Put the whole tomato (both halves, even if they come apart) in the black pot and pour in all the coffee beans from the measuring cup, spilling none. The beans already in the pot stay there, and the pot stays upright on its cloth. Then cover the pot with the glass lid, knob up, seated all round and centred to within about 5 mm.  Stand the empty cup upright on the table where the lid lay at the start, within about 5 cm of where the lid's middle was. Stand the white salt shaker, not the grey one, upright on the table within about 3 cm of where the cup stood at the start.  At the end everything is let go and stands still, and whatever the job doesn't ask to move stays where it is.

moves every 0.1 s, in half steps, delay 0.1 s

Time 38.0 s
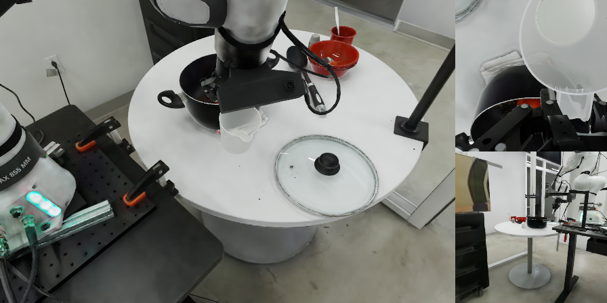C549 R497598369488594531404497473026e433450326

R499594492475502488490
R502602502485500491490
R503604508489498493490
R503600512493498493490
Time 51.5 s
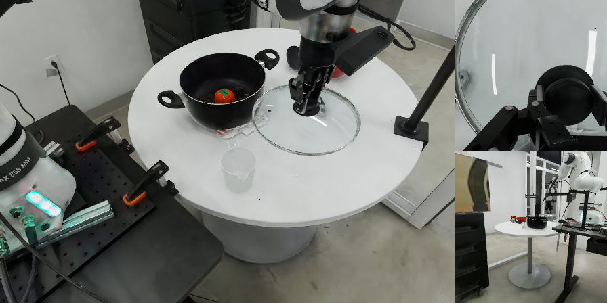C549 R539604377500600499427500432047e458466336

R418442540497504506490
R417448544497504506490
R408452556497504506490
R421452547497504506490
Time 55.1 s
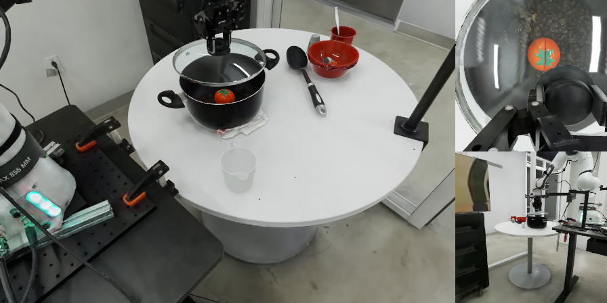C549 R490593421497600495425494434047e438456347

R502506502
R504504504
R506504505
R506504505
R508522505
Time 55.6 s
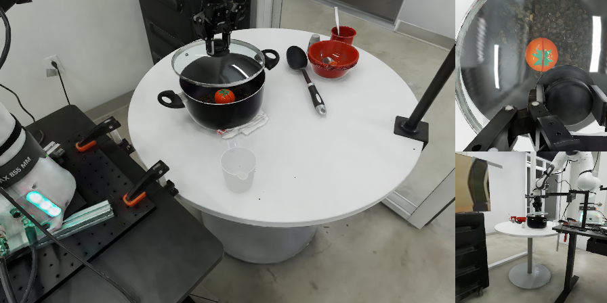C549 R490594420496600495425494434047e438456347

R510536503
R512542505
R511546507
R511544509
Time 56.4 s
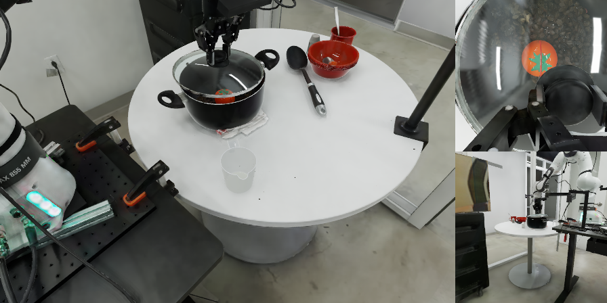C549 R489601419494600495425492435047e442459349

R513522513
R513520513
R513518513
R515516515
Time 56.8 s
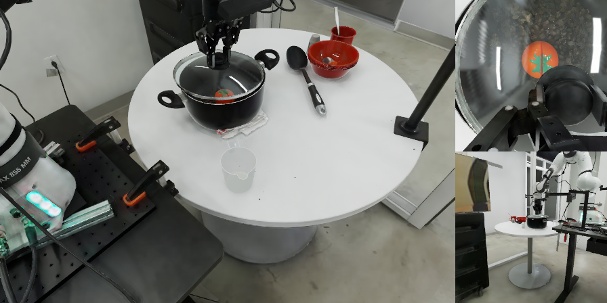C549 R490602419494600495425492435047e443459350

R516514518
R518512520
R518510520
R516510518
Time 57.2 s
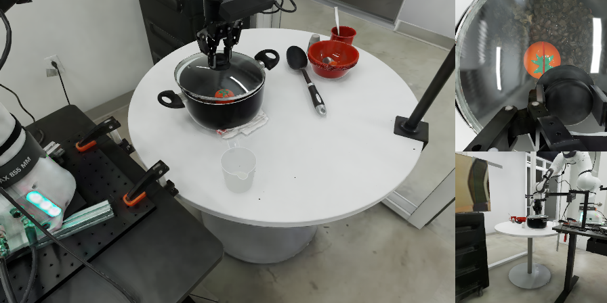C549 R490603419494600495425492435047e444460350

R515510515
R513510513
R511510513
R509510511
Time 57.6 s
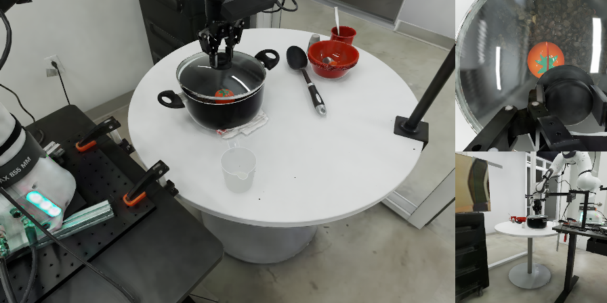C549 R491603420495600495425493434047e444461351

R505508509
R504504504
hold
hold
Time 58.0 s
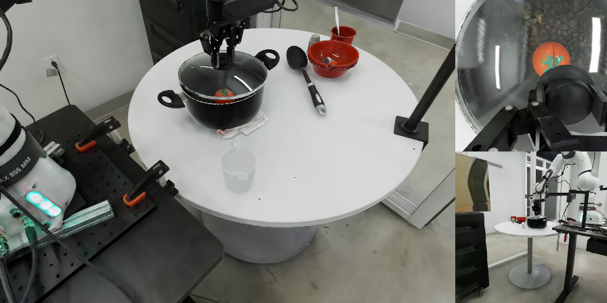C549 R492604422496600495425494434047e445462352

hold
R500500500500500500524
R500500500500500500524
R500500500500500500524
R500500500500500500517
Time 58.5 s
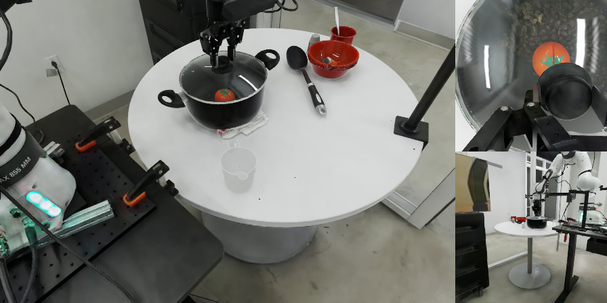C549 R492604422496600496425494434058e445462352

R496504496498500502508
R493506493
R493506493
R493506493
R493506493
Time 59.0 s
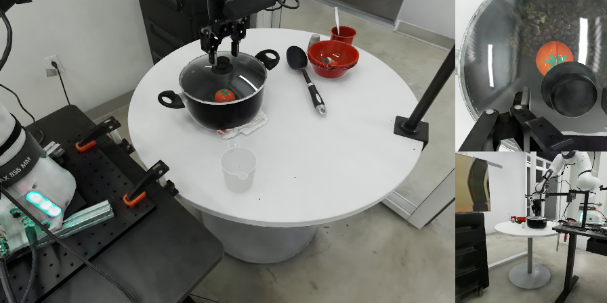C549 R493603423497600496425495434071e445462352

R493504493
R495502493
R497500494
R498498496
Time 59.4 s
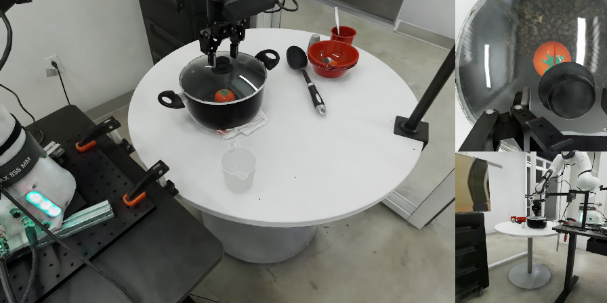C549 R492605422496600495425494434071e445462352

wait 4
R500488500
R500480500
R499464506500502498500
R499448514498506498500
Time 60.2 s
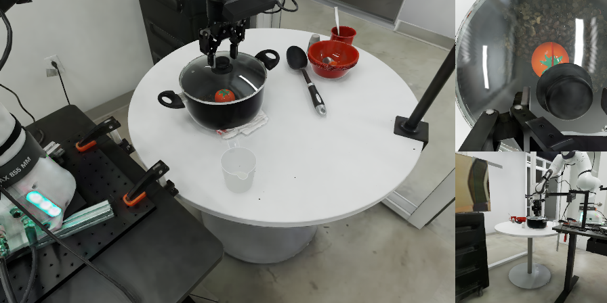C549 R492604422495600495425493434071e445462352

R495440534494514495517
R493438552491522493517
R489454575487532491515
R491472590485538489506
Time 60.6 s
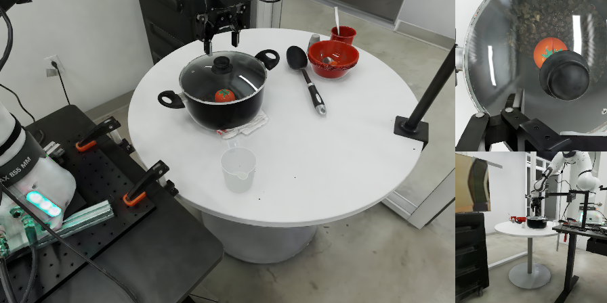C549 R492598424497600492422493438082e442460352

R495490598483544488500
R500508604481546488500
R506528607481548490500
R508538605481546490500
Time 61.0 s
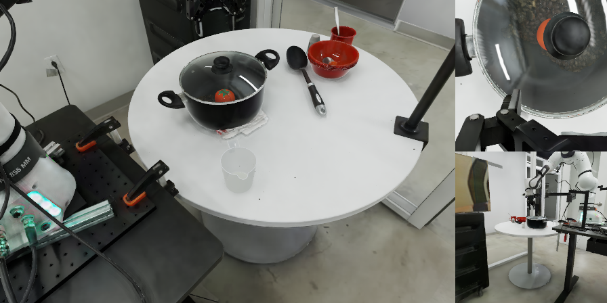C549 R488592437502598483409494459088e440463360

R512538582485534493500
R513542574487530493500
R514540564488528495500
R512536559488526495500
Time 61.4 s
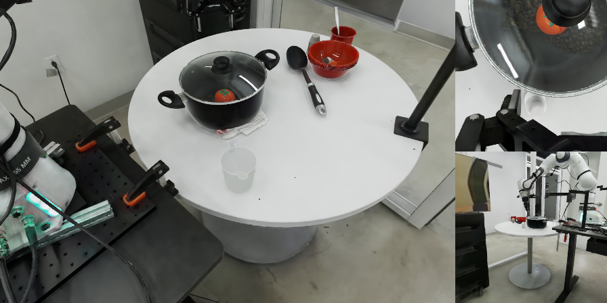C549 R487596448502597474403496476088e442472370

R511532553490520495500
R510530547492518495500
R508528541494516497500
R507526535494514497500
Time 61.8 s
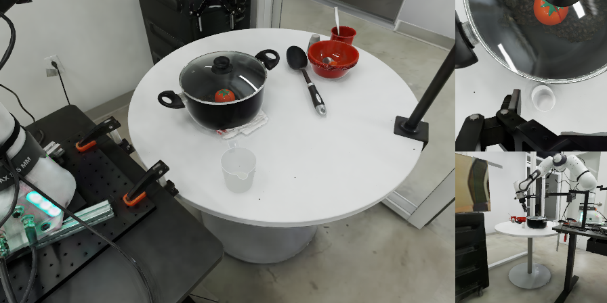C549 R488599454502595470401498487088e443479376

R507524533496512498500
R505524531496510500500
R506520525498508500500
R504522522496508500500
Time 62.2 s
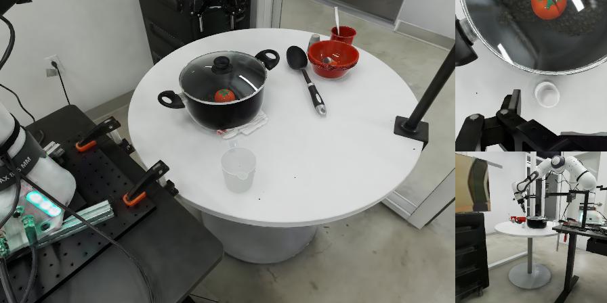C549 R488601457502594467400500493088e443483380

R504522522496508500500
R502520520498506500500
R502518518
R503516512
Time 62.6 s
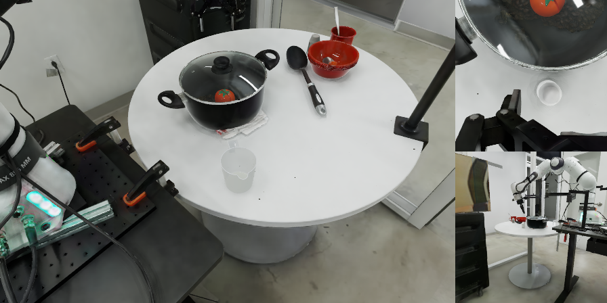C549 R488602458502594466400501496088e443486382

R503512510
R503512508
R503510508
R501508506
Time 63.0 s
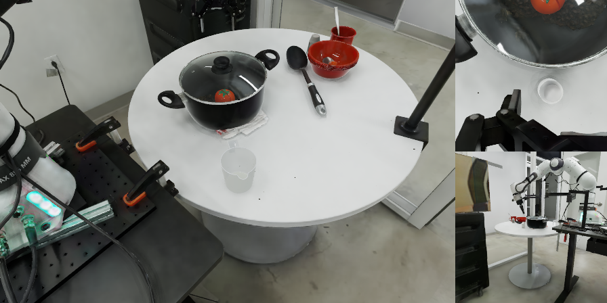C549 R488603459502594466400501496088e443487382

R500506504
hold
hold
R496496500
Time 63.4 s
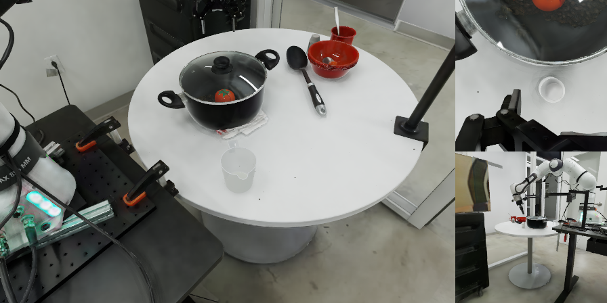C549 R489604460502594466400501497088e444489383

R496496500
R496498498
R498498498
R498498498
hold
R500498496
R500498496
R500498496
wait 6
R498510498
R500524498
R500552500
R504580502
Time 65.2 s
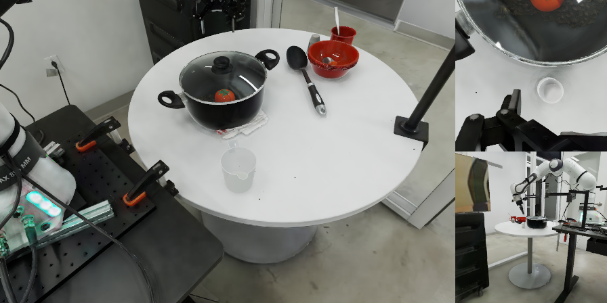C549 R488605459501594465400500497088e444490383

R505586509
R509602515
R510608519504498498500
R512602523504498496500
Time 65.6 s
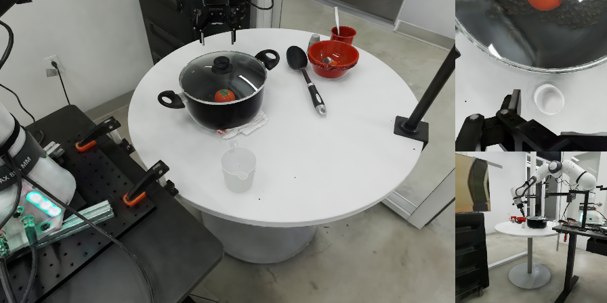C549 R488614457499593464400498497088e445494385

R514596525504498496500
R517584528505496494500
R517574530505496494500
R517564530505496494500
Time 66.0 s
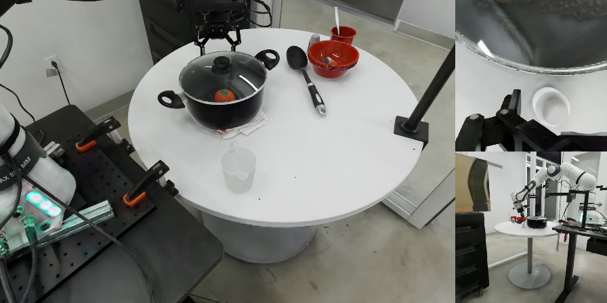C549 R487626456498593464400497497088e446500387

R517556528505496494500
R518548526505496492500
R518544526505498492500
R518542524505498492500
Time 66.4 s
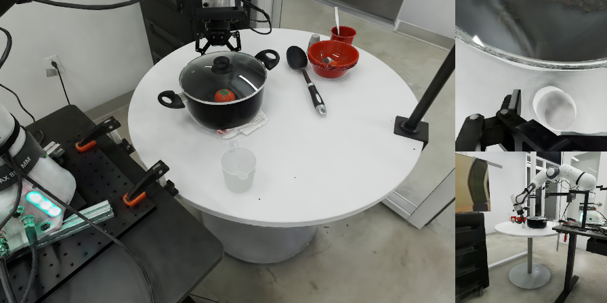C549 R487631457498593464400497497088e447504388

R516542524505498494500
R516542524505498494500
R516540524505498494500
R516534524505498492500
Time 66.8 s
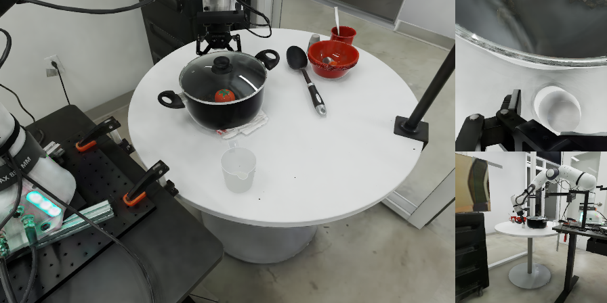C549 R487634457498593463400497497088e447507389

R516528522505498492500
R514524521505496492460
R514522521505498492460
R514522521505498494460
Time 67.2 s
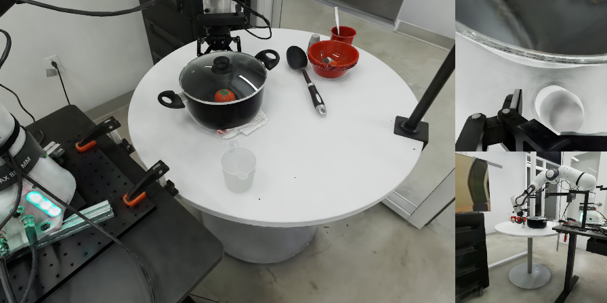C549 R488635458499593464400497496081e447508389

R510520517505498494460
R509516511502500496460
R505510507502500498460
R502502502500502498460
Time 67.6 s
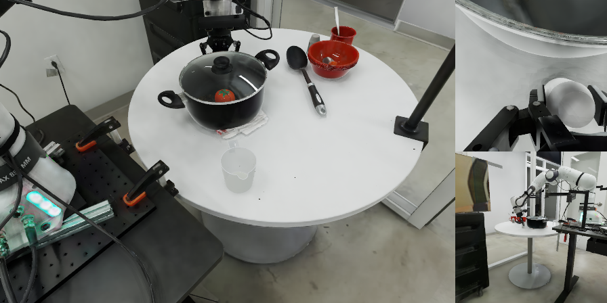C549 R489637460501594465400499494045e447510390

R500500500500502498461
R498500498500502500462
R498500498500502500462
hold
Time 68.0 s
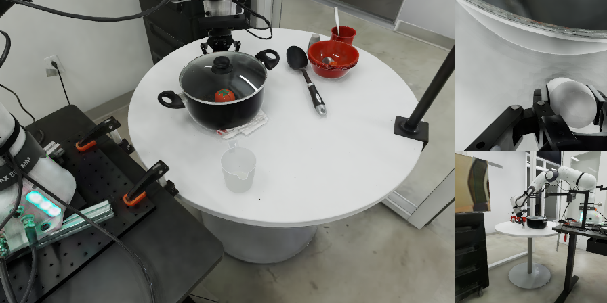C549 R490638460502594466400500495039e447511390

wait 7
R494494501
R492486503
R473472511
R456458518
R430446521500506500490
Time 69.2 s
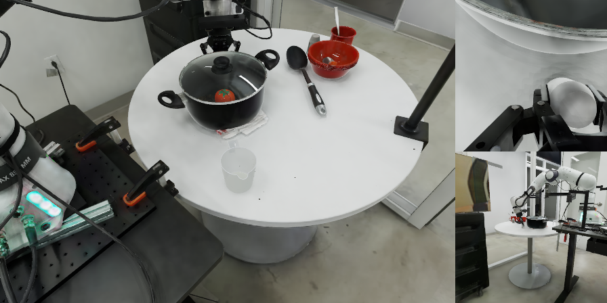C549 R489638461502594466400500495039e447510390

R412434518498510502490
R419438504498510502490
R413440490496518504490
R406446475495526506490
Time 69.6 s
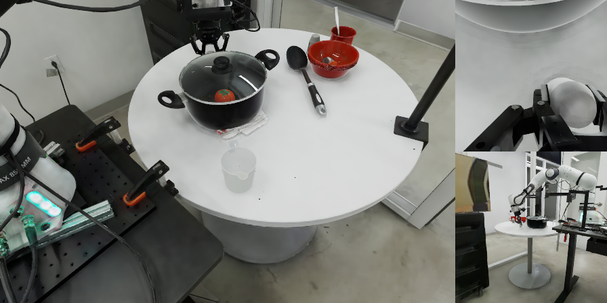C549 R481634466502595468400502498039e443508391

R418452472495526506490
R411456463495532506490
R405460459498540504490
R421464462498534504490
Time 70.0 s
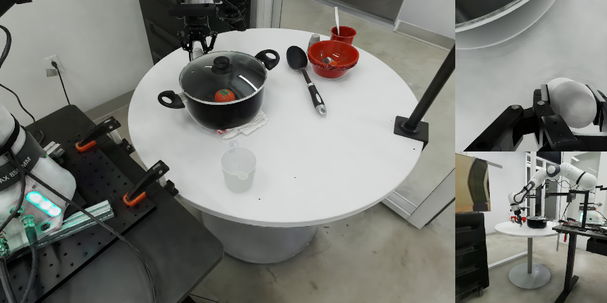C549 R469630465497594467401501513039e440501391

R415466460500536502490
R409468459500540502490
R423470463500534502490
R418472458500536502490
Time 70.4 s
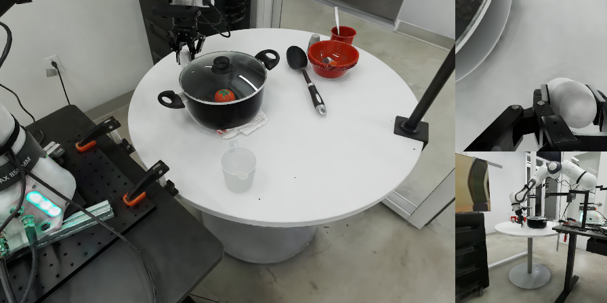C549 R458629461490594467405501532039e439495389

R412474453500540502490
R426476459500534502490
R420476454500536502490
R414476452500540502490
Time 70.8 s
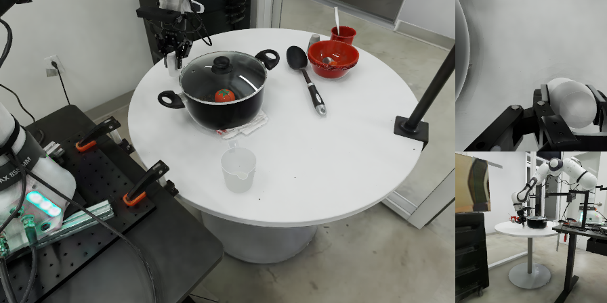C549 R448630457484594470412501548039e437490388

R428474457500534502490
R420476454500536500490
R416476454502538500490
R428476459502532500490e487446469
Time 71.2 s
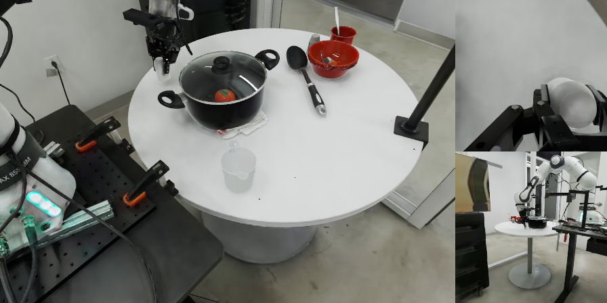C549 R439630453479594472421501562039e435486386

R434486459500528500490
R443494462500526502490
R449500467500524502490
R458504472502520502490
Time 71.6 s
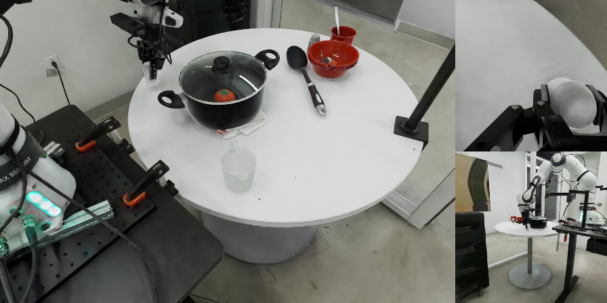C549 R429632448476594477433501574039e433482385

R468504479502514502490
R473502485502510502490
R477500490500508502490
R478500494500506504490
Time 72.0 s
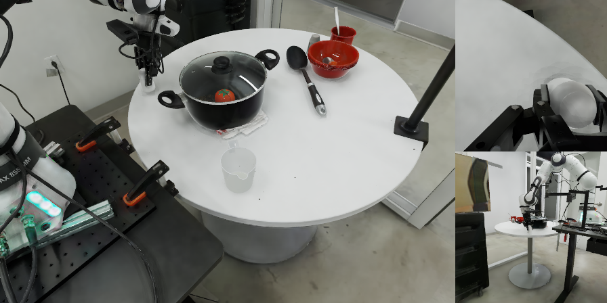C549 R426635445474594479438501579039e433482385

R480502496
R482506498
R484510498
R486506501
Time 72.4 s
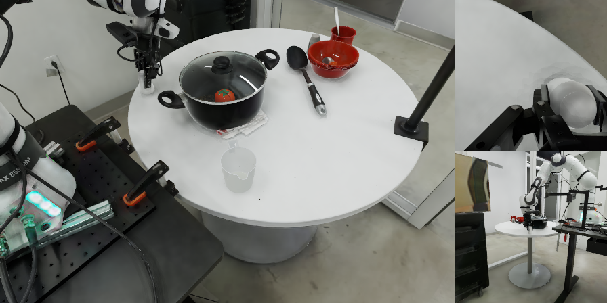C549 R426637445474594479439501580039e433483385

R486502501
R488496503
R488496503
R488496503
R488496503
R488496503
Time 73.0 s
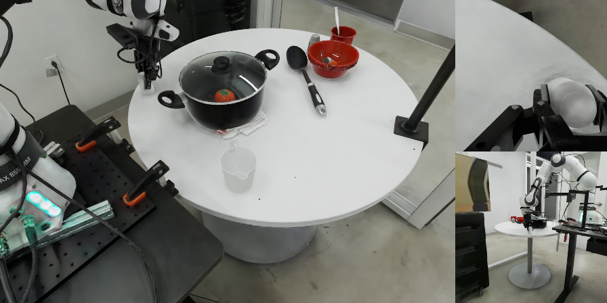C549 R425638444473594479440501580039e433484385

R490496503
R496498502
hold
hold
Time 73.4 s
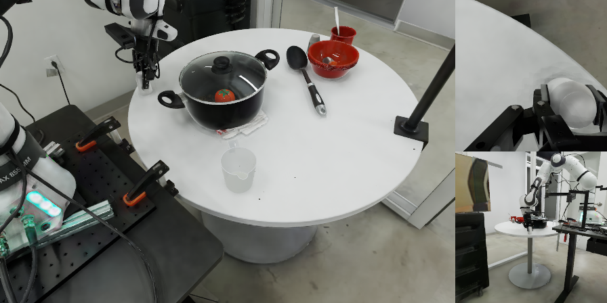C549 R423638445472594479440500580039e433484385

hold
hold
R502498500500500500521
R502498500500500500521
R500498500500500500521
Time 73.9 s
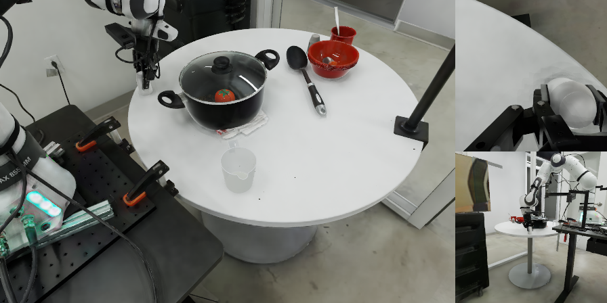C549 R424638445472594479440500580042e433484385

R500498500500500500515
R500498500500500500506
hold
hold
